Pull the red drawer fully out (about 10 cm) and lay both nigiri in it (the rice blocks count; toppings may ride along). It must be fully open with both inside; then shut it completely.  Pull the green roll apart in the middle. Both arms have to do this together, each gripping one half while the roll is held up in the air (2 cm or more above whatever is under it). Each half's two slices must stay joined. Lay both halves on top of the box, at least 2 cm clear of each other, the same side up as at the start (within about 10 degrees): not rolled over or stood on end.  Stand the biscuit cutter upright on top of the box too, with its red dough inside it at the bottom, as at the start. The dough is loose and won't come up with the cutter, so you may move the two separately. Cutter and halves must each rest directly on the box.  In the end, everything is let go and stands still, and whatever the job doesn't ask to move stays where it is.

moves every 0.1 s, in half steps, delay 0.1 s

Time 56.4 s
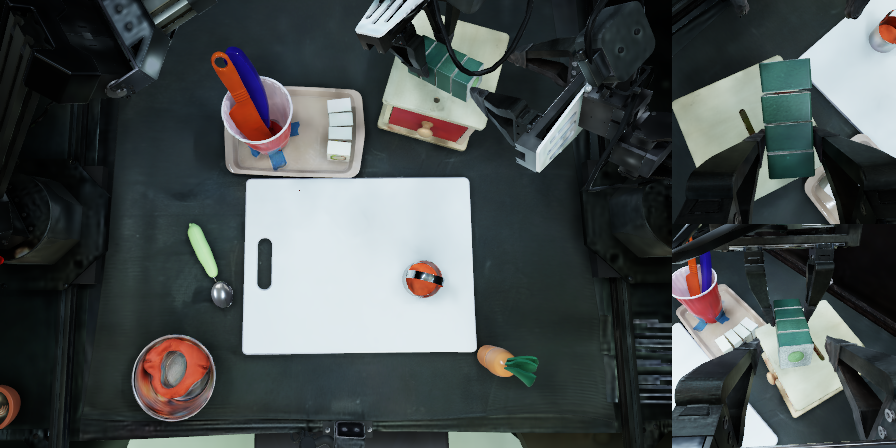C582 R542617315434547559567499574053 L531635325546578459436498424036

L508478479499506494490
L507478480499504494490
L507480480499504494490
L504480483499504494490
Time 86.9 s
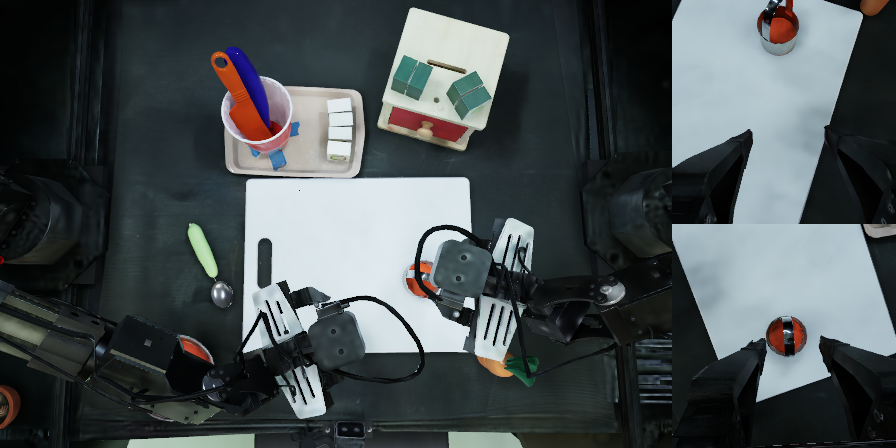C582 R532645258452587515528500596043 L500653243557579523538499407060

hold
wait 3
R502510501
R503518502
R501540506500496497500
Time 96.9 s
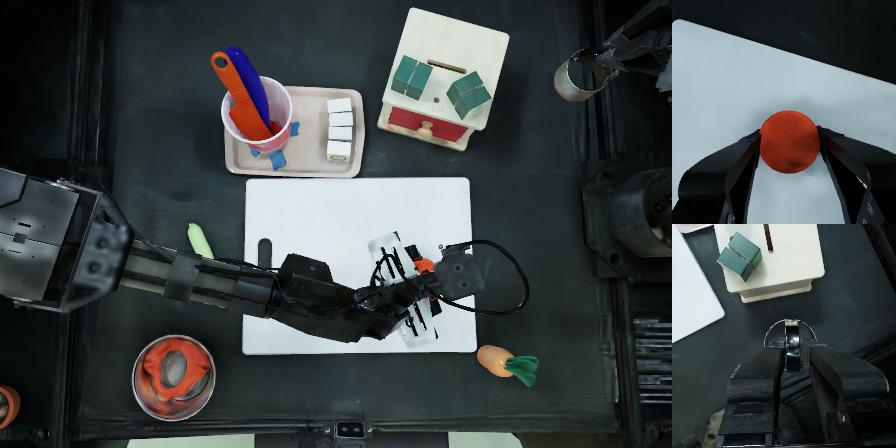C582 R575619322456587522542498591011 L534667263555580523536502407043

L515396614497496493490
L515396616497496493490
L516396612497496493490
L517394610496496492490
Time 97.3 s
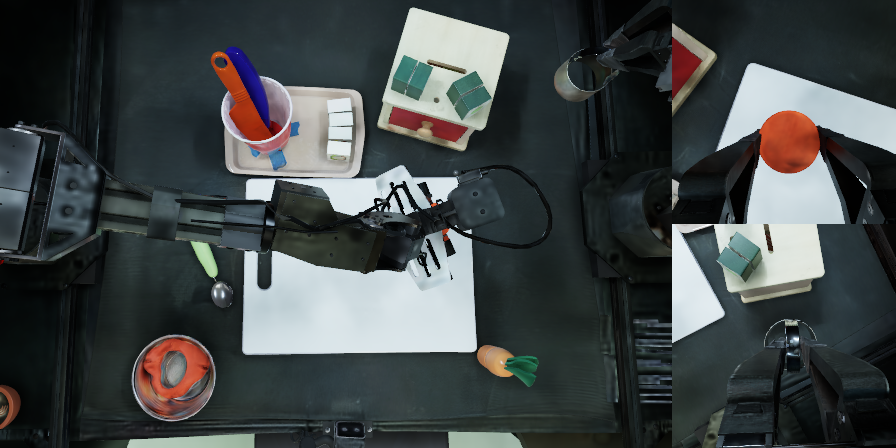C582 R575619322456587522542498591011 L535657281554581523537502407043

L516394612497498493490
L516392612497498493490
L516392612497496490490
L515394609497496490490
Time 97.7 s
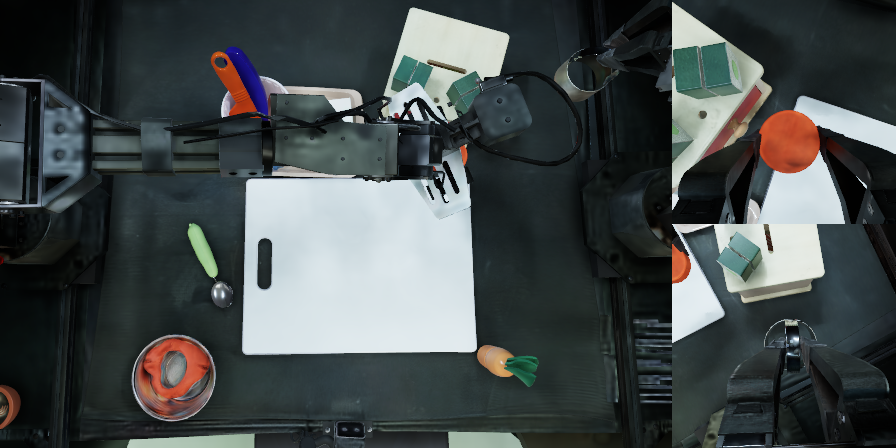C582 R575619322456587522542498591011 L538643301554581523537502407043

L514402611497498493490
L513430610
L511450609
L511490601
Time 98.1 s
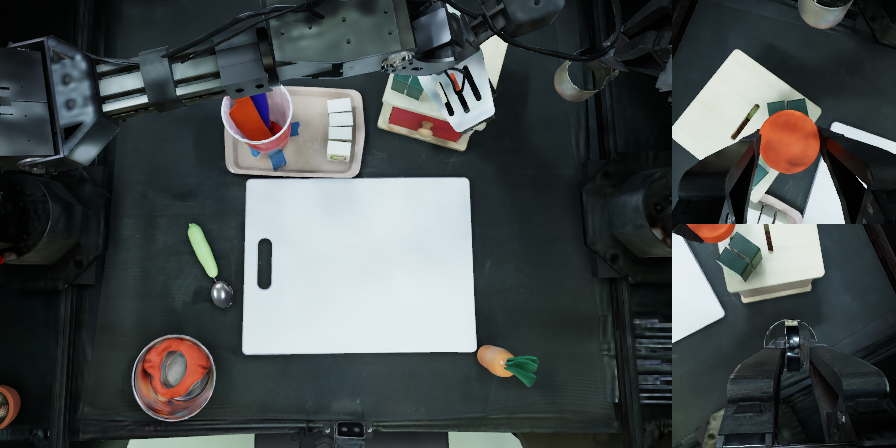C582 R575619322456587522542498591011 L540630321556580523538500407043

L512520597
L512538583
L512540570
L511524547
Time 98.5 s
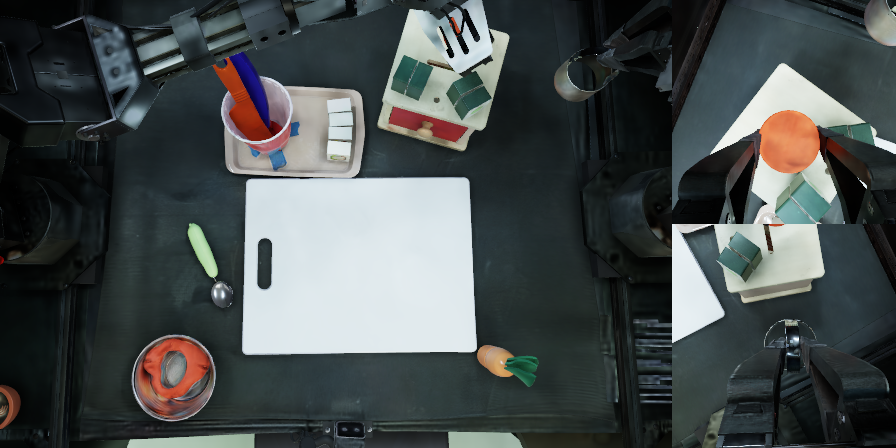C582 R575619322456587522542498591011 L541636337555581523538500408043

L508510533501498496490
L508494516
L508486506502500494490
L507484500
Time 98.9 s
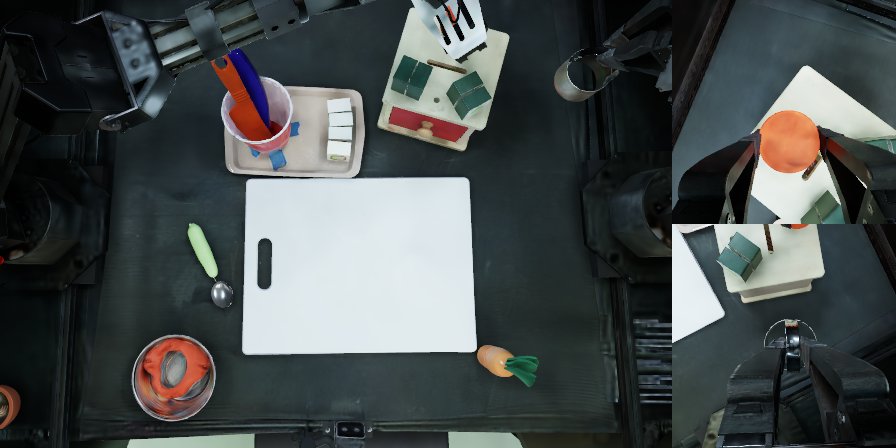C582 R575619322456587522542498591011 L542640343555580523540500408043

L506482499
L503484500
L503484500
L503484500
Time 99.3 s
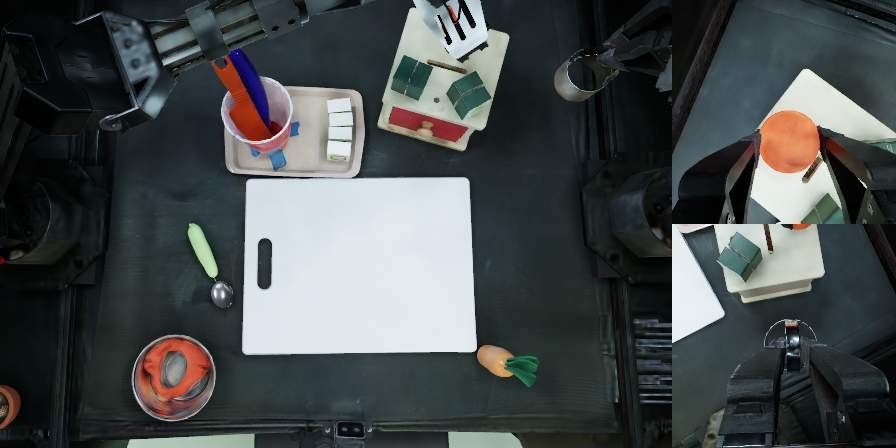C582 R575619322456587522542498591011 L543640343555580524539500408043

L501484498
L501488498
L501488498
L500488500
L500488500
L500488500
L500492500
hold
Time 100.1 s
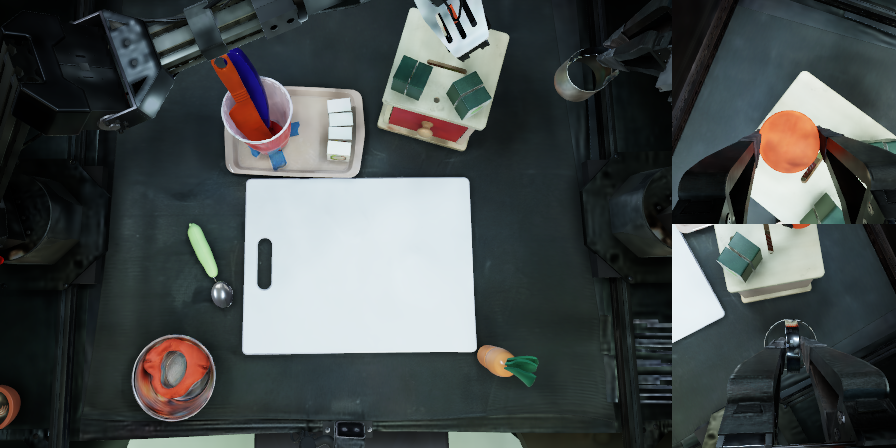C582 R575619322456587522542498591011 L543639343556579523539499408043

hold
hold
L500506500
L498518499
L501536498
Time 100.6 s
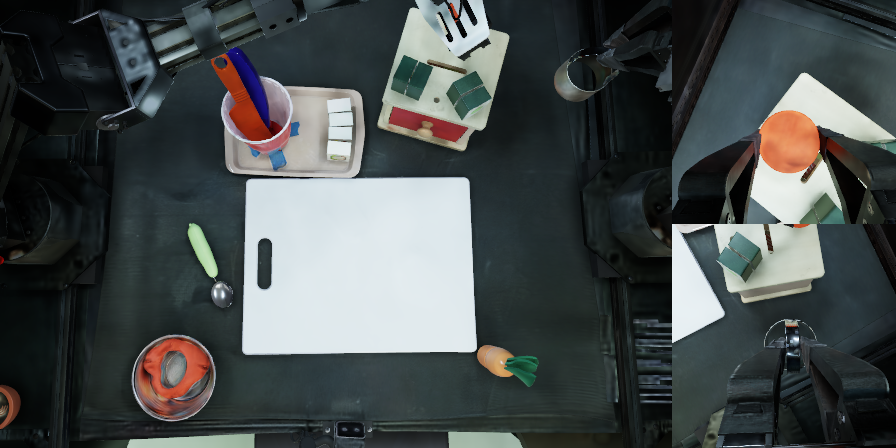C582 R575619322456587522542498591011 L543639343557579524539499408043

L500556497
L500558500
L498554499
L501544496
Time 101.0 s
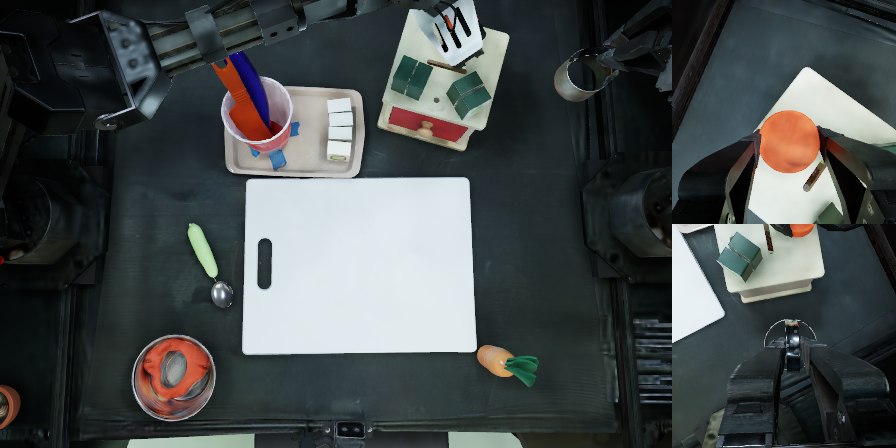C582 R575619322456587522542498591011 L543645343557578524539499408043

L501536498
L501530498
L500530497
L498532496
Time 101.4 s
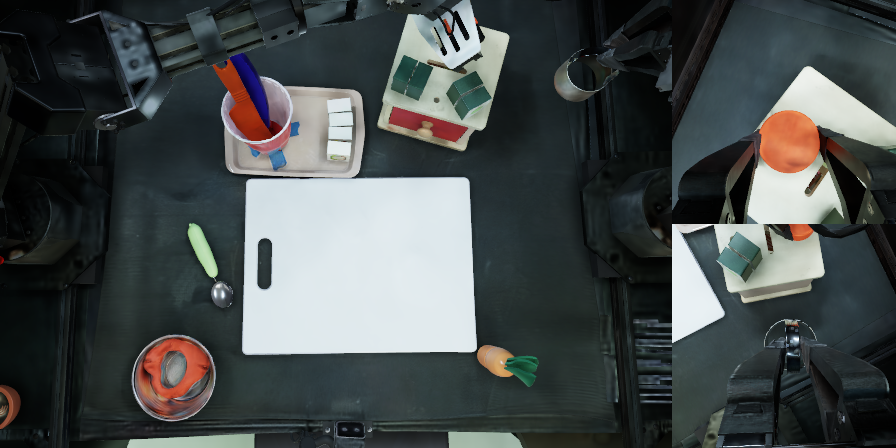C582 R575619322456587522542498591011 L544646344558578524539500408043

L498532496
L498530496
L498530496497500505490
L498530496
L500522497
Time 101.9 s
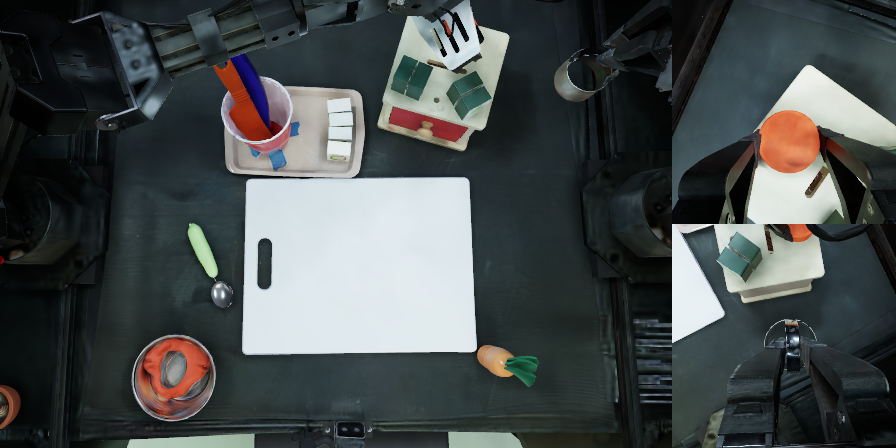C582 R575619322456587522542498591011 L543648343557578524539499408043

L498514499
L500506500
L501502498
L500500500
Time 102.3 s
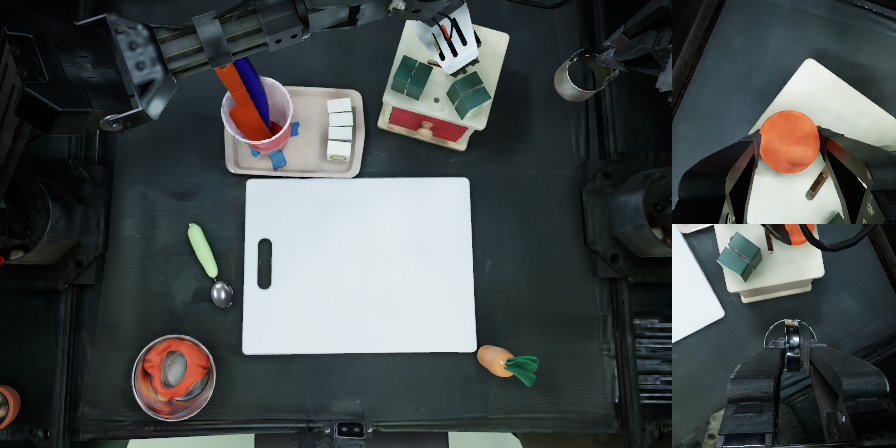C582 R575619322456587522542498591011 L543650343557579523539499408043

hold
hold
L500498500500500500515
L500498500500500500515
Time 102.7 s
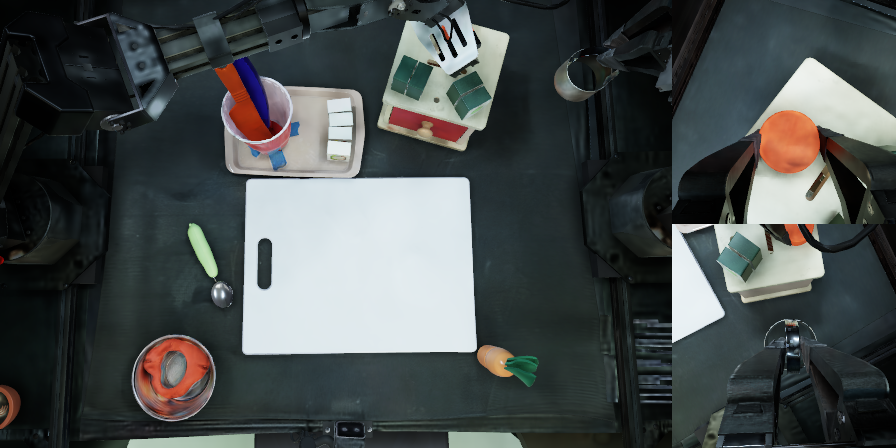C582 R575619322456587522542498591011 L543650343557579523539499408045

L500500500502500501511
L499500504
L499500504
L499500504
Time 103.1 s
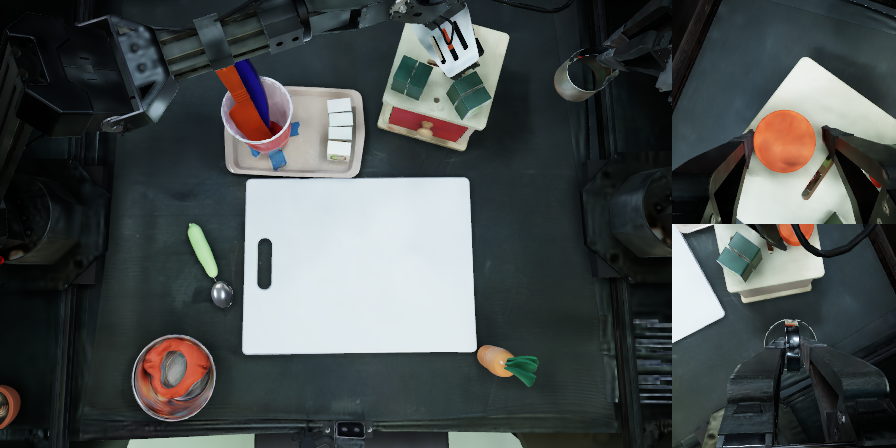C582 R575619322456587522542498591011 L544650342556579523539499408056

L500496503
L500486503
L499468502
L488446496
L477428491
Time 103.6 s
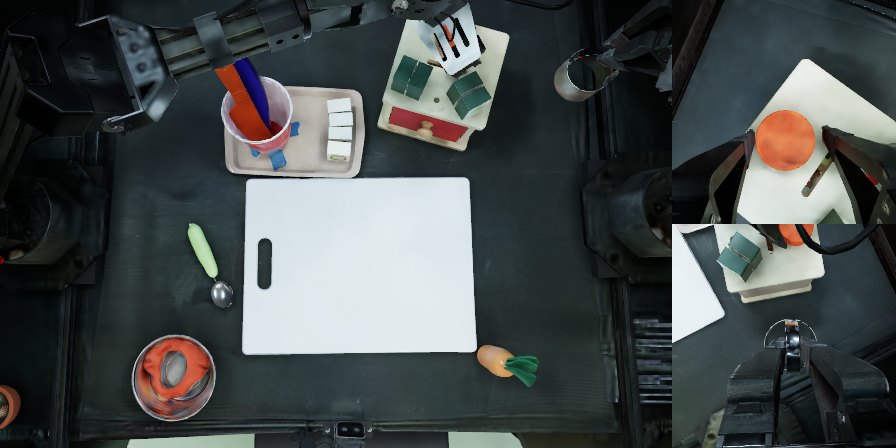C582 R575619322456587522542498591011 L543648342555580523539500408056

R491502506 L449410478501500491500
R485504511 L420406467504500488500
R465506524 L400414458506500485500
R450506536 L388428454506500485500
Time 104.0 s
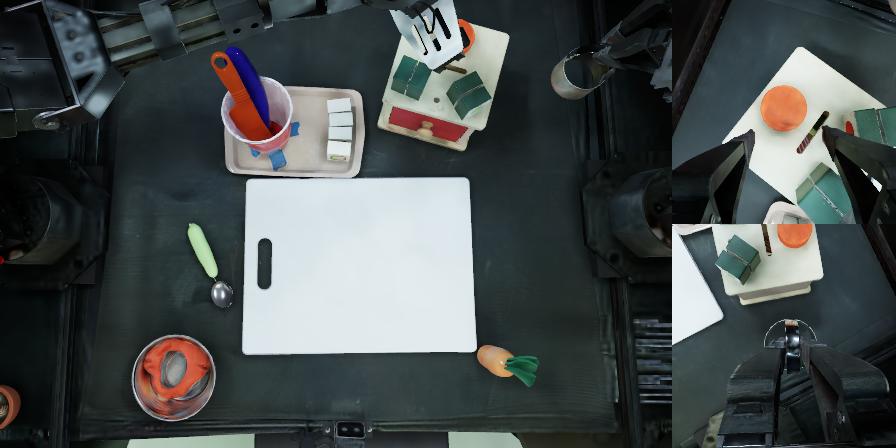C582 R573620324456587522543498591011 L531635338558578524539499408056

R431510549 L398444457507500487500
R420512556 L410454460504500491500
R424510554 L435470471502500494500
R431508549 L453480479
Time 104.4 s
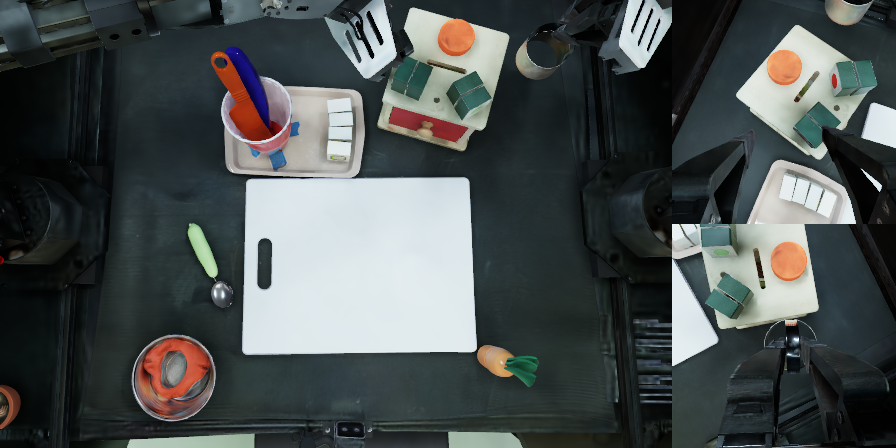C582 R561623333456587521542499591011 L516627332563573526539499408056

R450502536 L476492485
R464500523 L489498492
R479494512 L495500497
R489494505 L495500497
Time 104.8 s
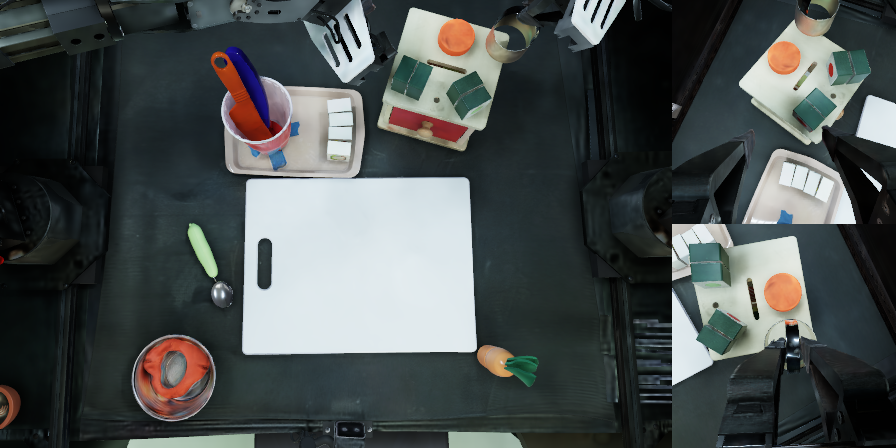C582 R554625338457588521542499591011 L513626331563573527539499408056

R493492500 L496498495
R494492498 L496498495
R495492497 L498500496
R497492498
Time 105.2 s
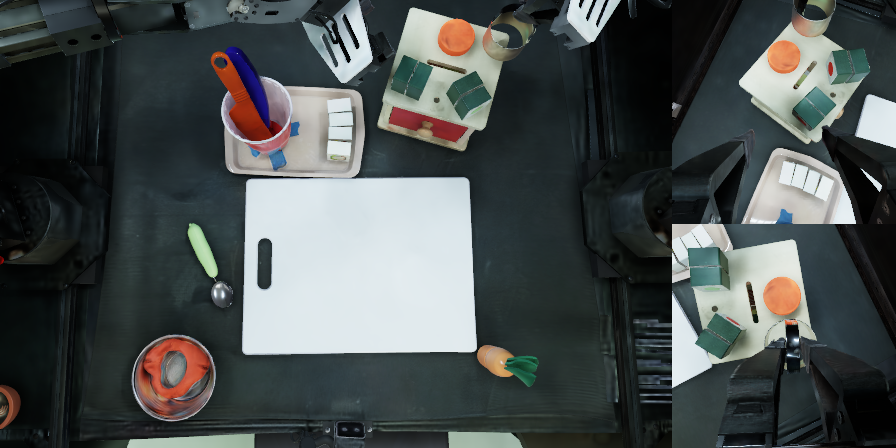C582 R554625338457588521542499591011 L512626331563573527539499408056

R498494499
R500494500
R500494500
R500496500
hold
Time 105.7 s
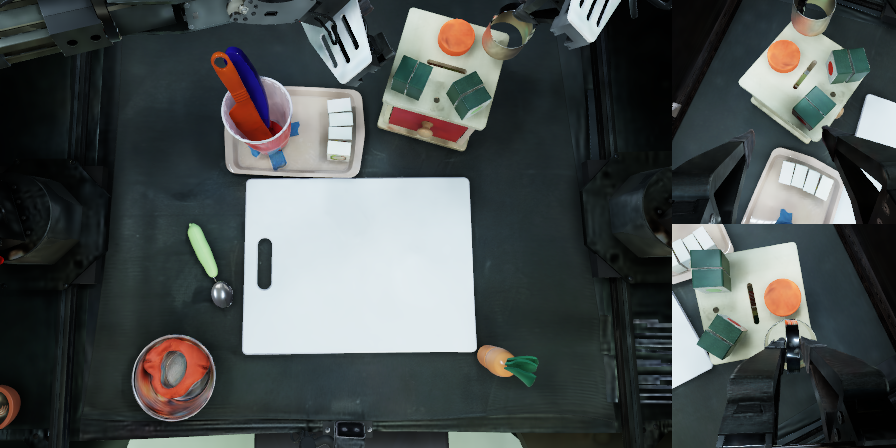C582 R553624338456587522542498591011 L512626330563573526540499408056

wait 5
R492500501
R484500506
R465504512498500499490
R450506518497500498490
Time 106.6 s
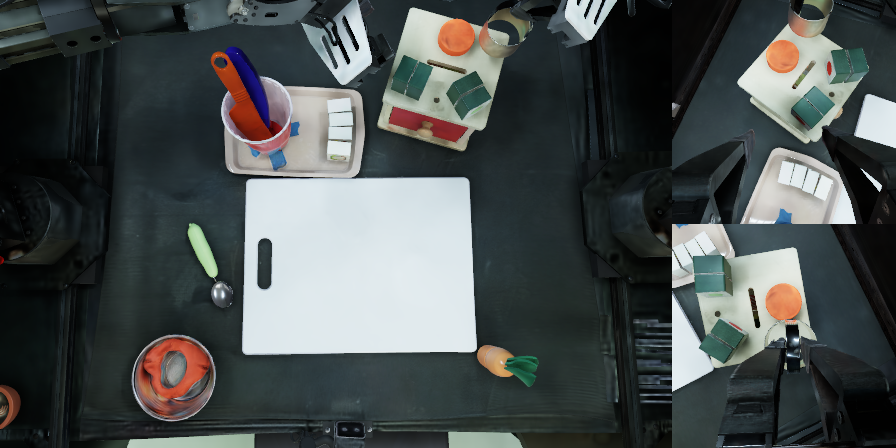C582 R552623339456587522542498591011 L513626330563573526539499408056

R442508520
R442510523497500498490
R458514517
R473518513
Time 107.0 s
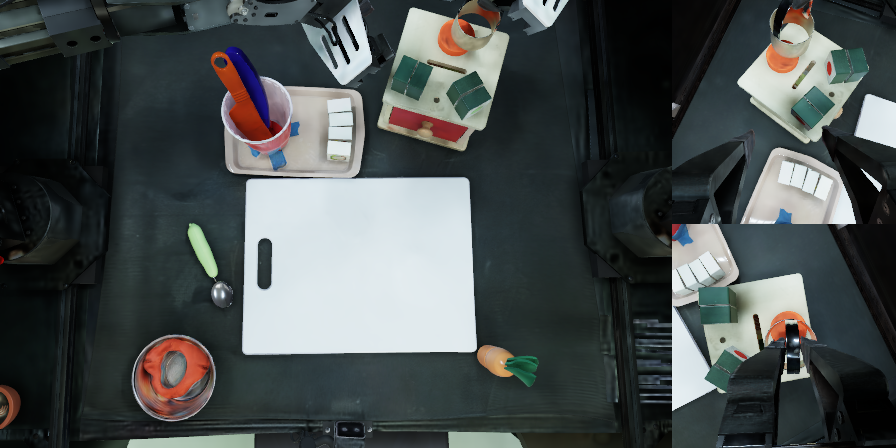C582 R542624342456588520542500591011 L513626330563573526539499408056

R487516508
R493512503
R498508503
R500508500
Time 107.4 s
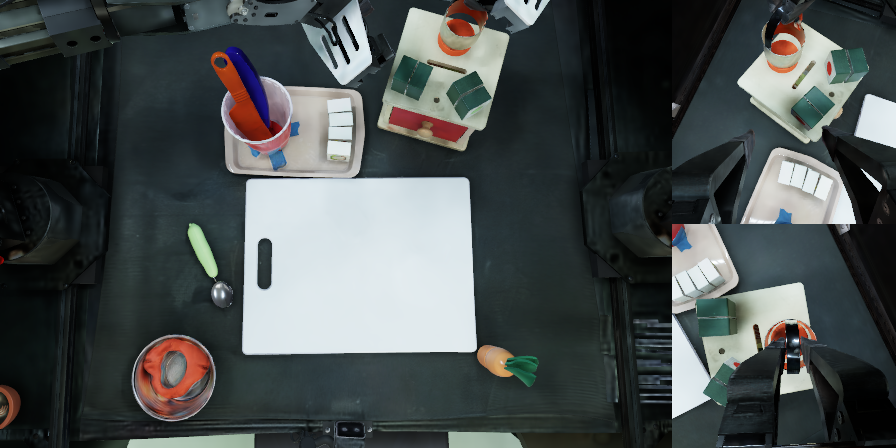C582 R539626343456588520542500591011 L513626330563573526539499408056

R500506500
R501506498
R501508498
R501506498
R502506501
R502504501
R503502500
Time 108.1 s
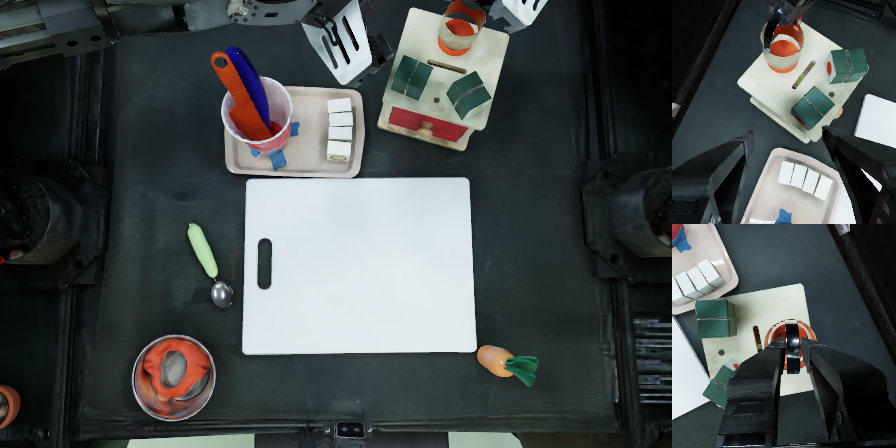C582 R539626343456588520542500591011 L513626330563573526539499408056

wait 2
R504506498
R505508496
R505516496
R503518495
R505522496
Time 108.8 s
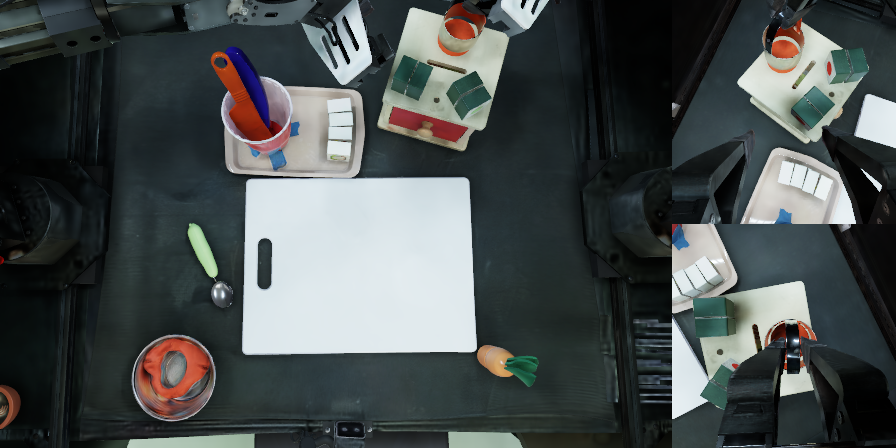C582 R540628343457588520542500591011 L513626330563573526539499408056

R502522497
R500520500
R497516500
R499512502
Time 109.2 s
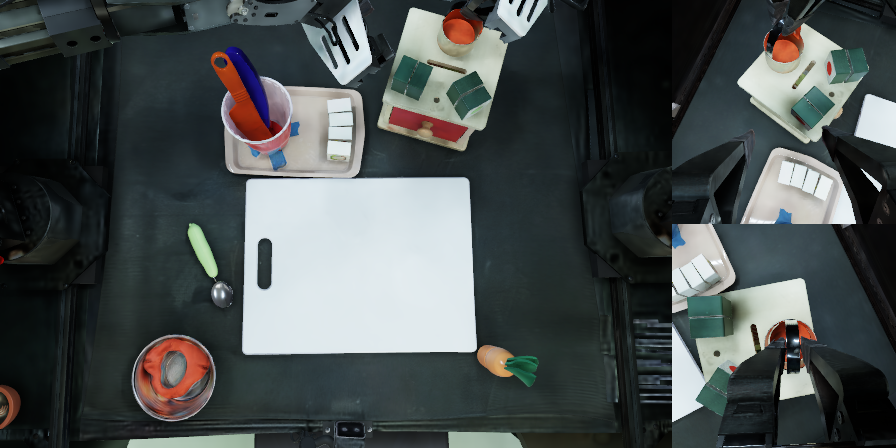C582 R540631343457588521543500590011 L513626330563573526539499408056

R500508500
R501506498
R501506498
R501506498
R501506498
R501504498
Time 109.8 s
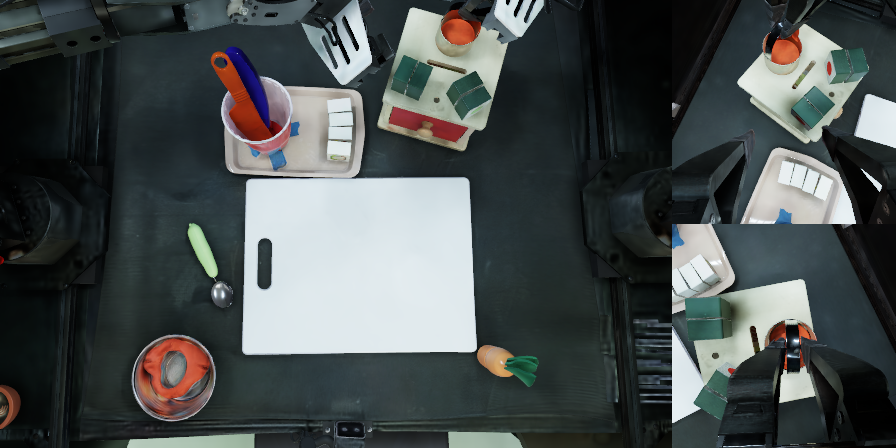C582 R539631344456588521542500591011 L513626330563573526539499408056

R501504498
R501504498
R502504497
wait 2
R501502498498500499531
R501502498498500499531
R500500500498498499524
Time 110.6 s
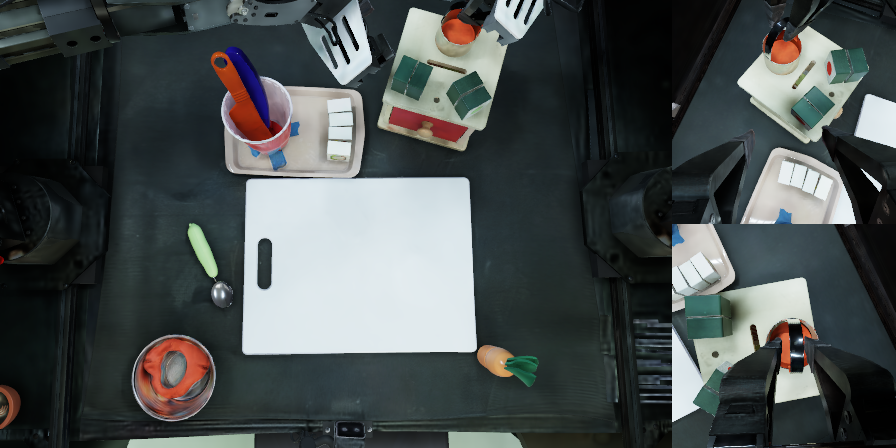C582 R540633343457588520542500591036 L513626330563573526539499408056

R499496502500500500506
R499494504
R499492504
R498494503
R497482505
R498472506
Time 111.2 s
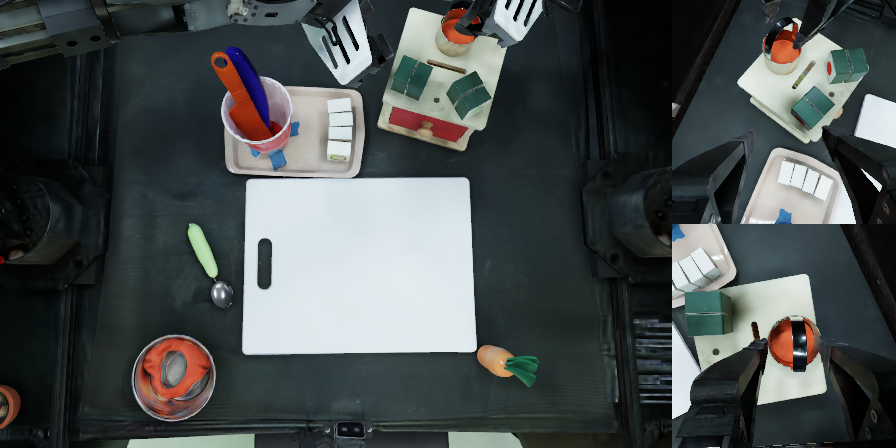C582 R540633343458589519541500591041 L512626330563573526539499408056

R504456501
R515442496
R534430487
R551426480
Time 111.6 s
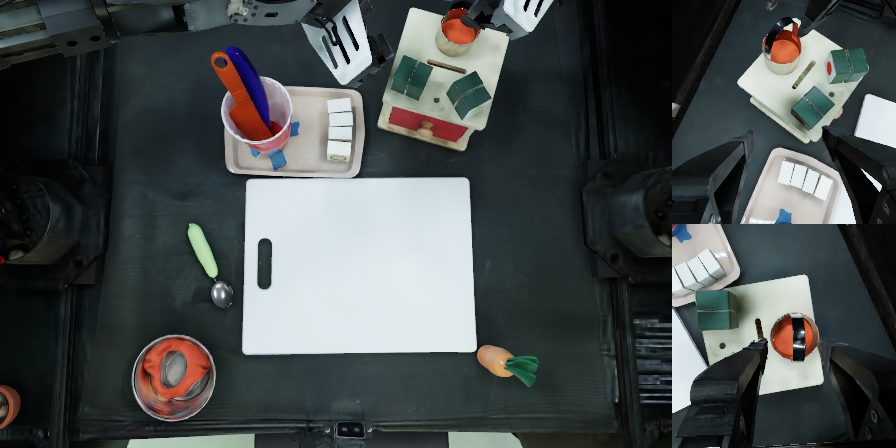C582 R541627341458589518541501591041 L512626330563573526539499408056

R557436479
R554448480
R542466483
R532482486
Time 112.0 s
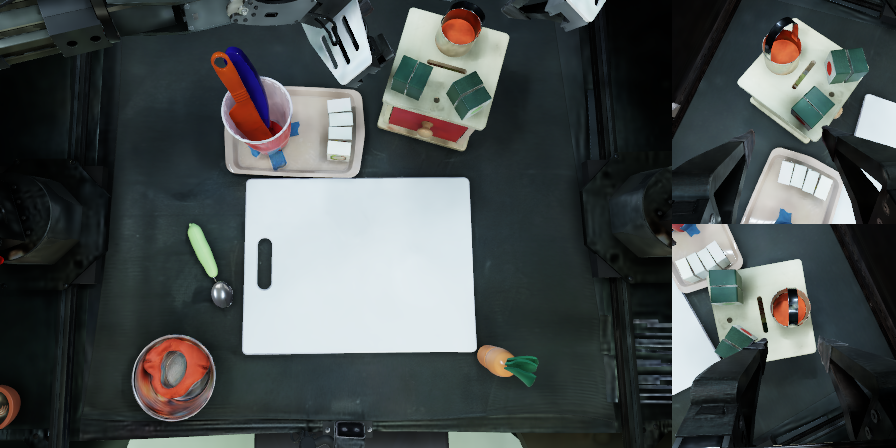C582 R551615338457588520542500591041 L512626330563573526539499408056

R519496494
R511502498
R506506499
R504506498
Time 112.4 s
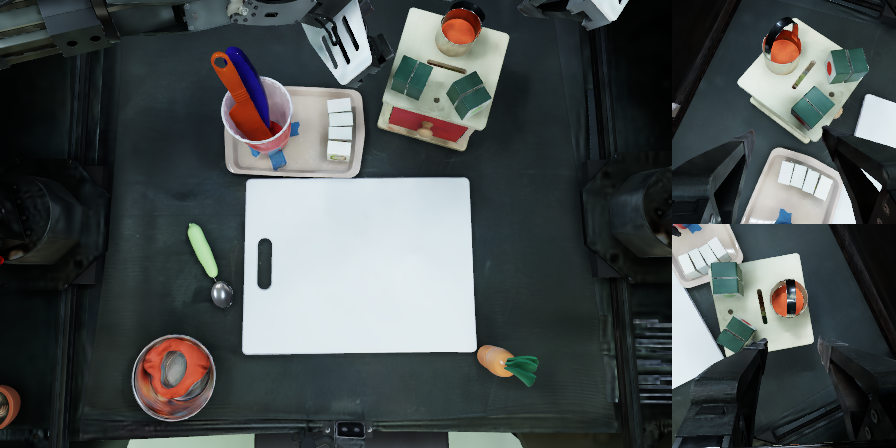C582 R552614337457588520542500591041 L512626330563573526539499408056

R504506498
R504506498
R504504498
hold
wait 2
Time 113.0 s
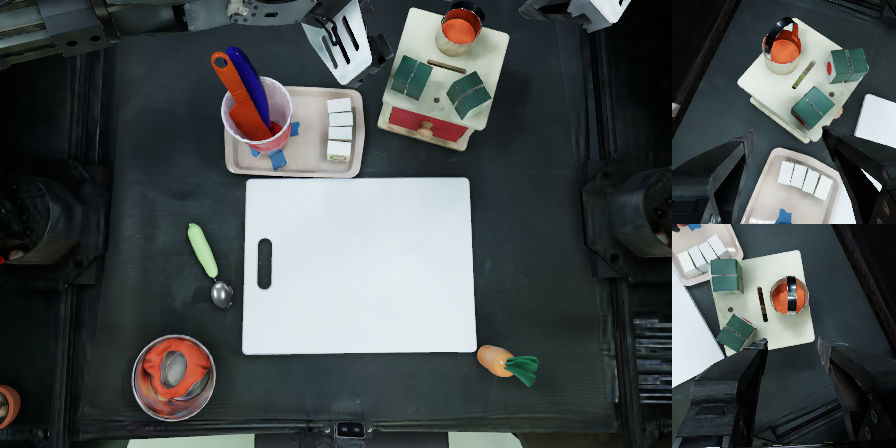C582 R553615336457588520542500591041 L512626330563573526539499408056

hold
hold
hold
hold
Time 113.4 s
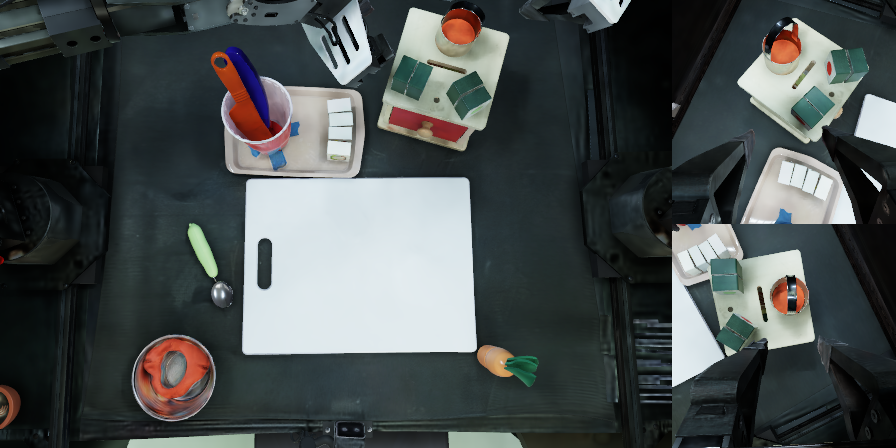C582 R553615336457588520542500591041 L512626330563573526539499408056

hold
hold
hold
hold
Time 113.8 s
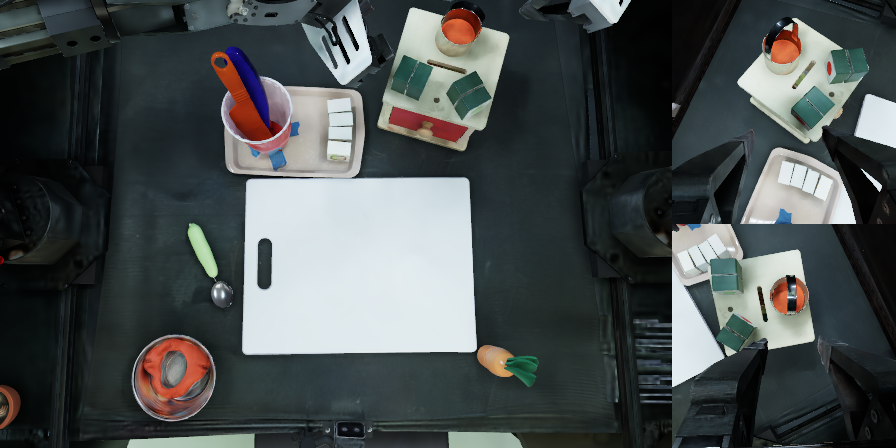C582 R553615336457588520542500591041 L512626330563573526539499408056

hold
hold
hold
hold
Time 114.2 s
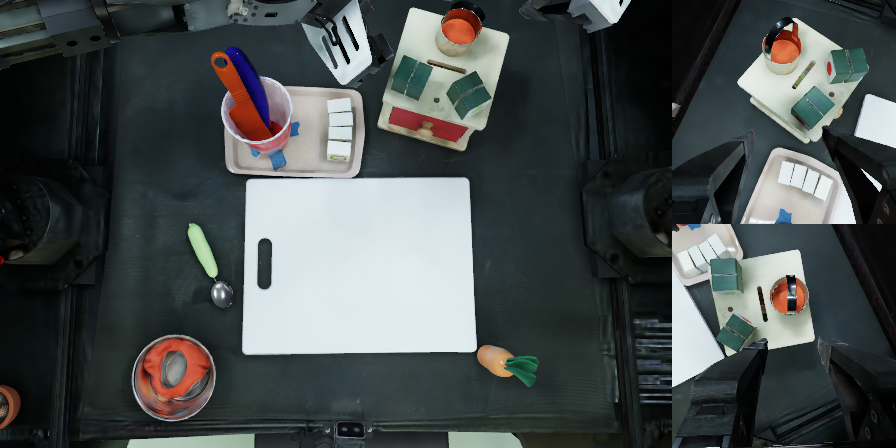C582 R553615336457588520542500591041 L512626330563573526539499408056

done
